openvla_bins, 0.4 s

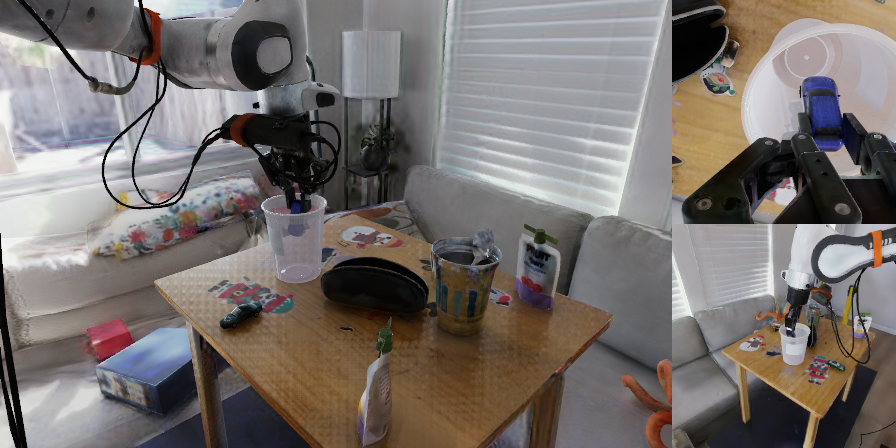R -67 -38 822, 8 87 49, -87 -18 47, 30. Camera 411, -2 -93 -38

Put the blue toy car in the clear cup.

128 140 133 128 128 128 0
